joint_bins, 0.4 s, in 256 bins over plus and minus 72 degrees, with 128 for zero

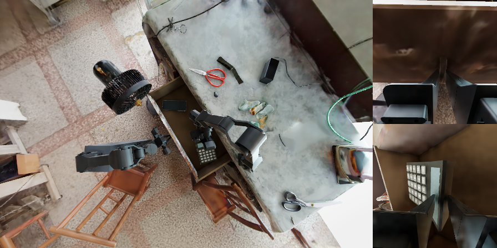R joints 49 126 56 -47 -22 -60, 90 -201 161, -56 -8 -83, 80 22 -56, 16. L joints -80 155 37 83 -18 -12, 118 27 90, 43 -72 -54, -85 -52 1, 6. Camera 133 -78 937, 8 -1 -100, 1 -100 1

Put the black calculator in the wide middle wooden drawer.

128 156 136 144 128 127 0 128 128 128 128 128 128 0
